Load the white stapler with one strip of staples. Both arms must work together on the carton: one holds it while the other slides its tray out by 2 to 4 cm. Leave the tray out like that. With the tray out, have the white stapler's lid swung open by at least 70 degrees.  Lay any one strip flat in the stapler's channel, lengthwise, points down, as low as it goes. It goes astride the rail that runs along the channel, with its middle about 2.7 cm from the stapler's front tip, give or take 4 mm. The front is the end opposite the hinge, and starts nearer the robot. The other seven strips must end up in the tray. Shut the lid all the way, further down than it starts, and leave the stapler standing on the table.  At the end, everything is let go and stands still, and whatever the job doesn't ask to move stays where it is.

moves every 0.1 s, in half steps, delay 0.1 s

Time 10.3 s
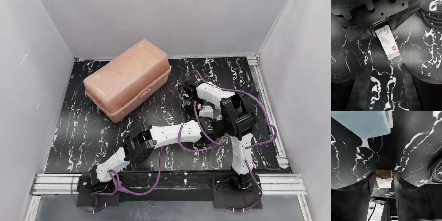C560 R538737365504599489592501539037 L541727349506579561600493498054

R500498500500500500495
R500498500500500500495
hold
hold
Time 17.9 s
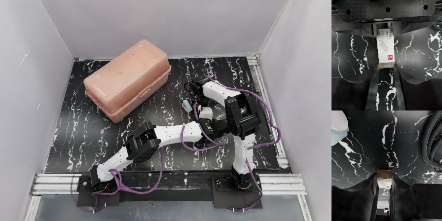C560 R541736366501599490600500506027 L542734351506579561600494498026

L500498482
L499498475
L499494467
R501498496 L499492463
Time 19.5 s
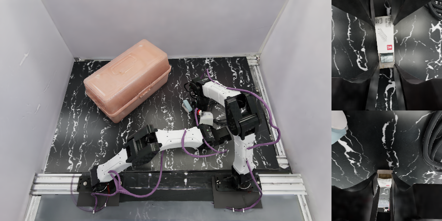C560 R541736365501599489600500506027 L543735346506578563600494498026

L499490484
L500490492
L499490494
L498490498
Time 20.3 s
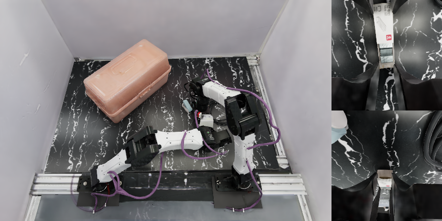C560 R541736365500599488600500506027 L543734342507580560600493498026

L500490508
L500490508
L500490508
L500490508
L500490508
L500490508
L501490506
L501492504
L501492504
L503492505
L501492504
L503494505
L503494505
L503496505
L503496505
R502500502502500500508 L503496505502498498508
L503496505
R502500500502500500514 L503496505502498500514
L504498503
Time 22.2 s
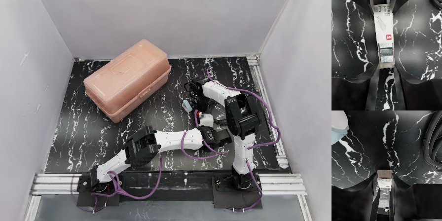C560 R541736366501599489600500506030 L542733343506579561600494498029

R501498496500500500520 L502502498500500500526
R499498494498500502511 L501514494496500499517
R497498493498500502507 L500518492496502501511
R497498493 L499520494
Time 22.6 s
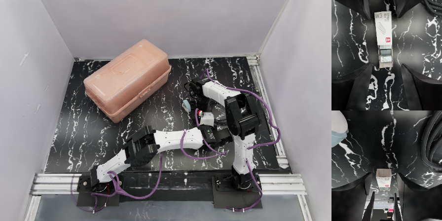C560 R541737366501599490600499506049 L543731343506578563600493498055

R497498493 L500520492
R499498494 L499518494
R497478493 L498514491496500501500
R497456493 L498506491496498499500
R496448491501496506500 L500494492498504500500
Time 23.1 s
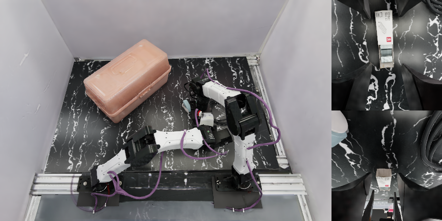C560 R541736366502599490600499506050 L542732343506578563600494498055

R496444489506492509500 L500484492500510500500
R494456489513478515500 L496472489504526499500
R493472484514466519500 L496458489509540498500
R496492479516458520495 L485454493507550504505
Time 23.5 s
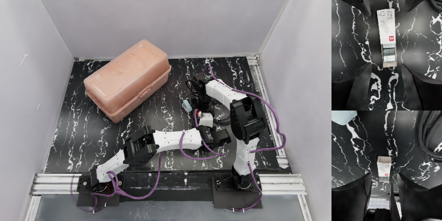C560 R541728364498600494599502511050 L540732343507578563600495494055

R491502484520452522495 L482454500505556507505
R488506489523450525493 L474464507501560515506
R485502495527448528500 L463476511500560520500
R480502498529448530495 L458480514501560525500
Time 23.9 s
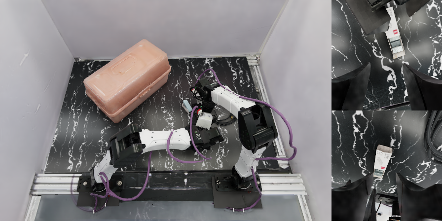C560 R543728359490599500594510531044 L535725341519577561596500470061

R480502500529448530500 L455480511501560525500
R480502500527448530500 L456480505501562525505
R482502500529448528500 L456478505499564524505
R482502498529448530495 L456478505499564524506
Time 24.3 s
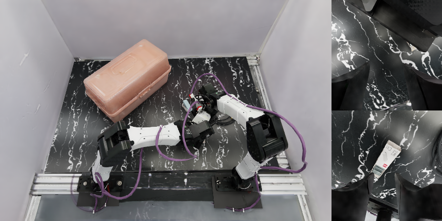C560 R542728355476597507581516557041 L525722343524580554582513445066

R484500497529448530495 L454480505499562524500
R484498501529448530494 L450484504499562526500
R484498501529448530500 L449488502499564526500
R482500498529446530495 L445492501498564528505
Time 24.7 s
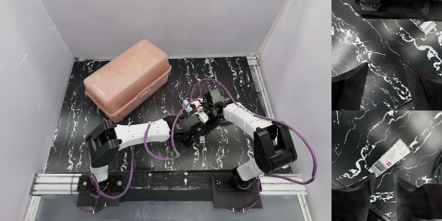C560 R542728352464593510566517573035 L518719345528583549566520428069

R483500494528446532500 L441496498498564530505
R483498494528446532495 L439500498496564530506
R483496492528446532500 L439502498496564530500
R483496492528446532495 L435506497496562530500
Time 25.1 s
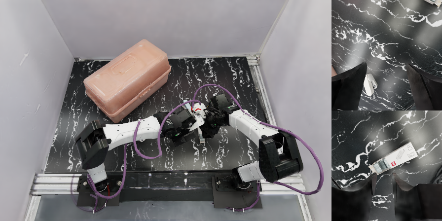C560 R543728348450586510542514590029 L507716346529587541539529412076

R482496490528446532500 L435508497496564530500
R482498488528446534495 L434512495496564530500
R482496486528444534500 L433514497496564530500
R483496484528444534500 L433516497494564529506
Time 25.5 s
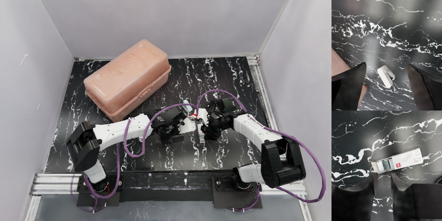C560 R543729346439579507522508597025 L498716347527590535515532406076

R484494480526444534500 L433518497494564529506
R484496480517458528500 L434518495494564529506
R483496482508472520500 L434520493494564529500
R485500485501484516500 L438518493492562527500
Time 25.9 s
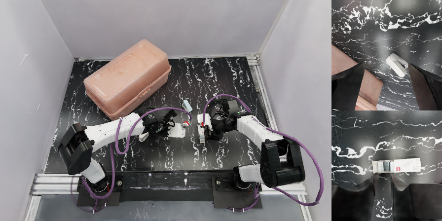C560 R542728345430571503498495600024 L485717348521593528482532407083

R487502485496490511500 L446516493491556525500
R489502485492494511500 L455516493492550521500
R490502488492496511500 L474516489491536514500
R492504488490498508500 L478516487491532513500
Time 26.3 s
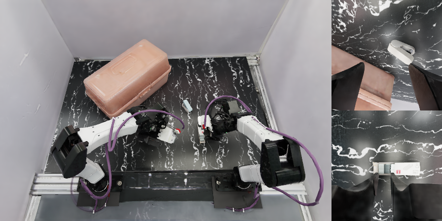C560 R542727345428569501495493600024 L478718349517595525462530412083

R495504493493500505500 L482516488490526510500
R497504495 L478516489490524510500
L478516489490522510500
L480514488490522508505
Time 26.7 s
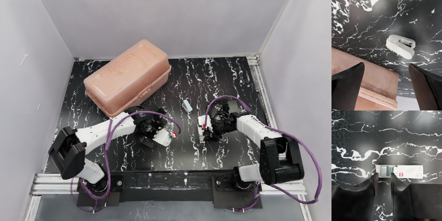C560 R541728344426567498494496600024 L474718350515596523452528417083

L480514486490522508500
L480516486490520508500
L486514487489516506500
L493514486489512504500
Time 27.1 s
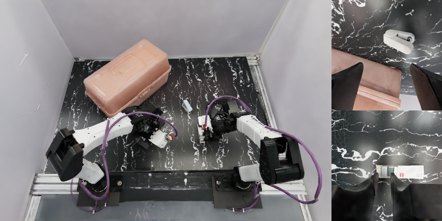C560 R541728343426567498494496600024 L471718350513596523444526421088

L498514487489508504500
L501514486489506502500
L501514486489504502500
L501514486489504502500
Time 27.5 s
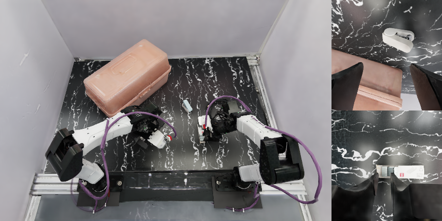C560 R541728343426567498494496600024 L471718350513597522443525422088

L501514486489504502500
L500512490491504502500
L499510494494502501500
L500508498
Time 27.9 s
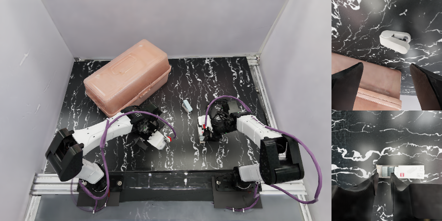C560 R541728343426567498494497600024 L471719348514597519441523423088

L500508500
L500506502
hold
hold
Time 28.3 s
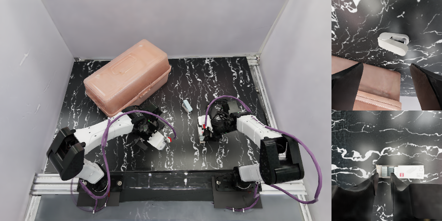C560 R541728343426567498494497600024 L471720348513598517441521422088

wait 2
R498506500 L503524496502496500500
R498512498 L506544493
R496516497 L508556489502494500500
R498512500 L513536497504494499500
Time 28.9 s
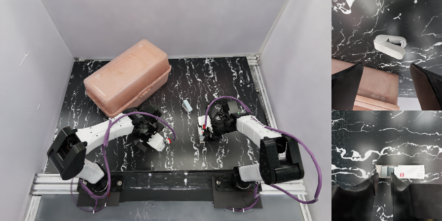C560 R541729343426567498495497600024 L469726346511598515441518421088

R493512503 L518524504507494495500
R493512503 L516520509509496496500
R492514500 L513524507507496497500
R494510501 L509520506506496499500
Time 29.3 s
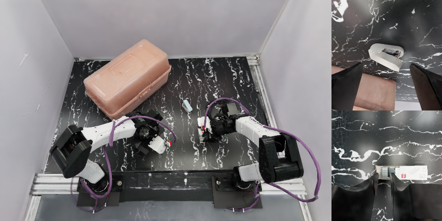C560 R540732343426567498495497600024 L470731346512598515442519421088

R495504503 L511514506507498497492
R495500503 L511512506507498497492
L509514506506498499494
L507516506506498499500
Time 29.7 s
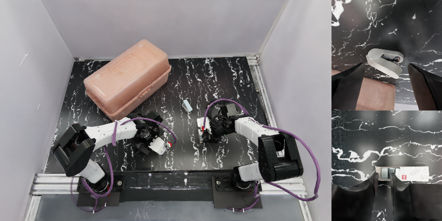C560 R540732343426567499495497600024 L471733346512598515443519420080

L507518506506498499500
L507512504506498499500
L509504506506498499500
L507500504
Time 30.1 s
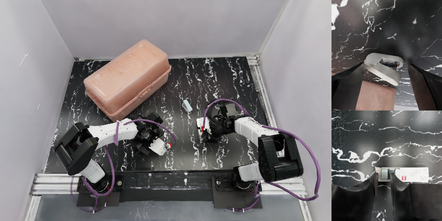C560 R540732343426567499495496600024 L471736346512598516443520420080

L505498503
L505498503
L505498503
L504498503
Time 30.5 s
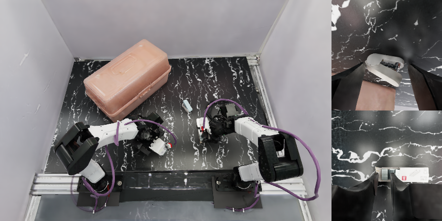C560 R540732343426567499495496600024 L471736346512598516443521420080

hold
hold
hold
hold
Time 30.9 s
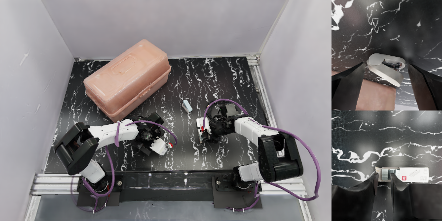C560 R540732343426567499495496600024 L472735347512598518444522420080

hold
hold
L500502498500500500482
L500502498500500500482
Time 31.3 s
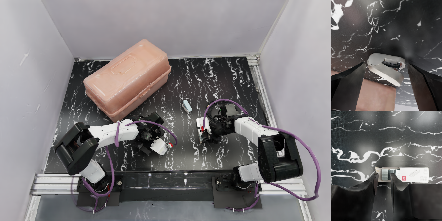C560 R540732343426567499495496600024 L472735347512598518444522420075

L500502498500500500487
L498500498498500500493
L498500498498500500493
L498500498498500500493
L500500500498488500490
L500500500498474500490
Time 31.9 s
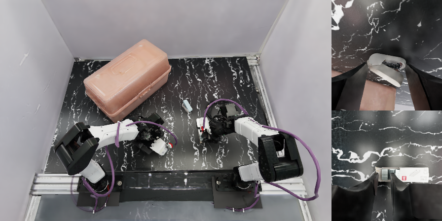C560 R540732343426567499495496600024 L472736347512597519444522420069

L502498502498462500490
L504498503498456500490
L505498503498456500490
L506498501498458498490
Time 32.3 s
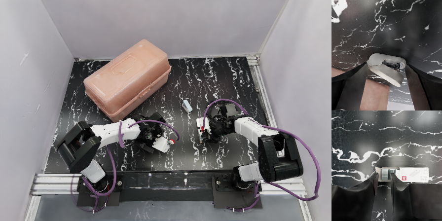C560 R540732343426567499495496600024 L471736347508597521456522413069

L508500502498470498490
L508500500498482498490
L510512500496490497490
L510522500496494497490
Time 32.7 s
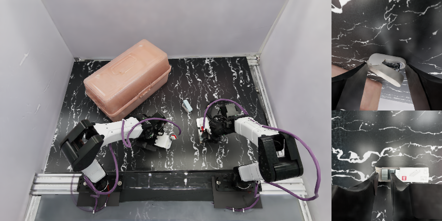C560 R540732343426567499495496600024 L471736348505597522469523408069

L510532500
L511542498
L511542498492498498490
L511544498488498498490
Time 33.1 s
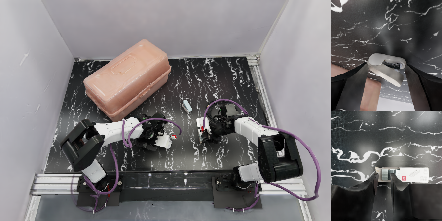C560 R540732343426567499495496600024 L471736348504597523470523408069

L512544500484498499490
L512542500482498498490
L515540499480500498490
L513542497476500497490
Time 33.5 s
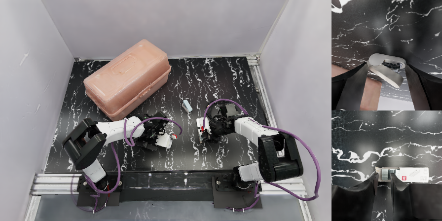C560 R540732343426567499495496600024 L471736348502598522470521407069

L511544494470500498490
L512548492464500499490
L510550490460500498490
L510550490460500498490
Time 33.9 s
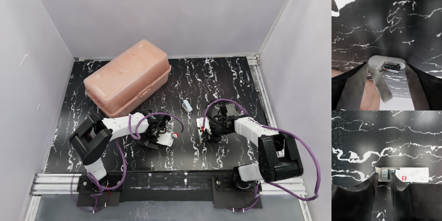C560 R540732343426567499495496600024 L471737348497599514470512406069

L510550490458500497490
L510550490458500497490
L510546490466500495490
L510544490475500493490
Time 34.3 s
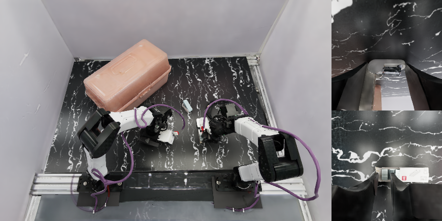C560 R540732343426567499495496600024 L471738349493600500470498404068

L510540490482500490490
L510540490484500491490
L510528490488502489490
L510516490492502488490
L510504490494502489490
L510492490498502487490
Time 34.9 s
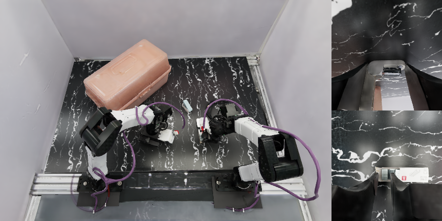C560 R540732343426567499495496600024 L471738348493600498471496404067

L510494490498502487490
L510494492497500487490
L511490494496500489519
L513486497496500489519
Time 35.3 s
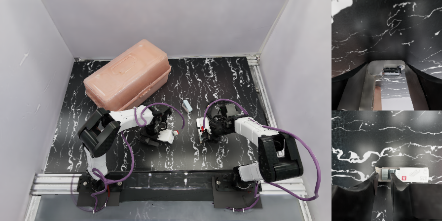C560 R540732343426567499495496600024 L471738348494600499471497404069

L513470498496500491517
L508454502498500491500
L487418512499500494500
L469384522500500492500
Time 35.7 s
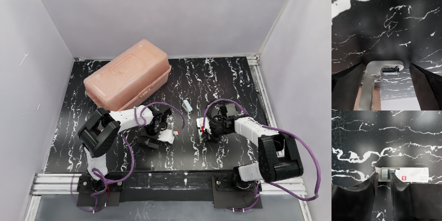C560 R540732343426567499495496600024 L472737347495600497471496404085

L452366515502502492500
L441366500502502492500
L454406485497506495500
L473442482494508499500
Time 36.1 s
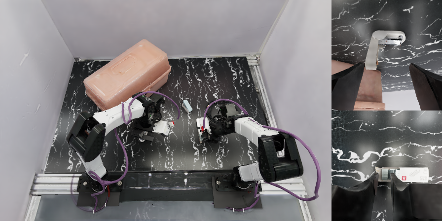C560 R540732343426567499495496600024 L466722351498600499473499404085

L490468490494506499500
L497478495496506497500
L502478500499504496500
L504478503499504494500
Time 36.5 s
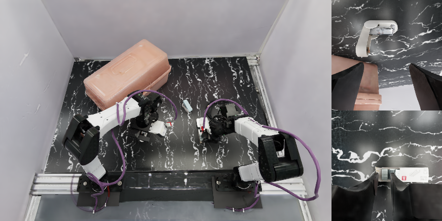C560 R540732343426567499495496600024 L463719348496600497471496404085

L504480503501502494500
L502486502
L498490500
L500492500
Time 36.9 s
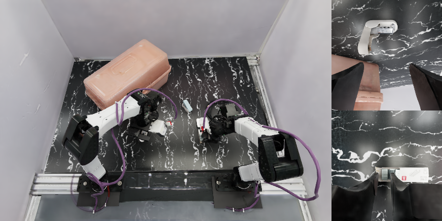C560 R540732343426567499495496600024 L464718349498600497470496405085

L500494500
hold
hold
hold
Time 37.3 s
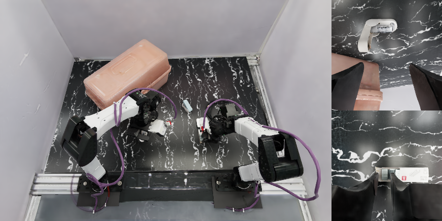C560 R540732343426567499495496600024 L463717349499600497470497405085

hold
R500506500 L495496483505486495500
R500510500 L489490463509472487500
R500510500 L475486450512458482500
R500510498 L465486444513450478500
R503512495496502499500 L464494458511448478500
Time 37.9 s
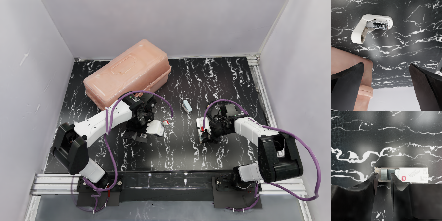C560 R540732343426567499495496600024 L461713344505600503480504402085

R506516491495502497500 L463502472510446480500
R511520484491502494500 L460504484508446479493
R514524480487502491500 L457506489508446479493
R513522484489502492495 L453504492511446478492
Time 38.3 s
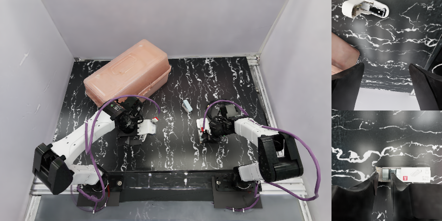C560 R540733343427568499495496600024 L453710339514598512506512401082

R511520484489502494495 L450502494511448478500
R509518484489502494494 L450502494511450478494
R509518486491502494500 L450502496511450476500
R509518486491502494494 L450502494509452475494
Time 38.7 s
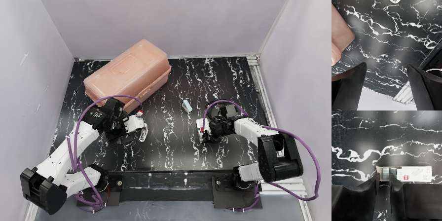C560 R540734343427568499495497600018 L442707337521594527537518409073

R509516486491502494495 L450502496509452475500
R509516487491502494493 L452502496509454475494
R509516486491502494495 L452504494507456477500
R509514486491502494493 L453506492507458475494
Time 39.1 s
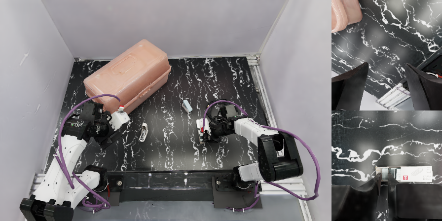C560 R540734343427568499495496600012 L434704336522589540559520422068

R509514486491502494495 L453504492507460475500
R509514486491502494495 L453506490507462475494
R509514487491502494500 L453506490507464475500
R501492504500500500490 L455506493508466473494
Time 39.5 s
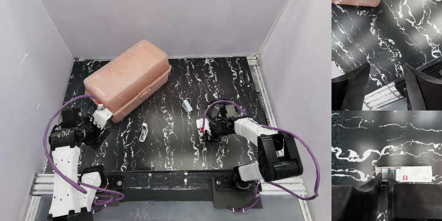C560 R540734343427568499495496600011 L423701334518583553580518443061

R494476519505500505490 L458506494508470473500
R492472521507500506490 L478508500507484477500
R492468521507500506490 L481506502508488479500
R492464521507500506490 L483504505508490479500
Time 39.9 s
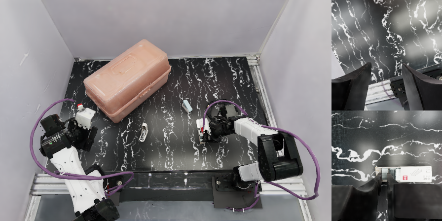C560 R540734342427568498495497600011 L415700332513578561592513464057

R492462521507500506490 L475502503508484479500
R491462523509500506490 L482504507506492483500
R491462523509500506490 L488502510505496485493
R492462521509500506490 L490500510507498487493
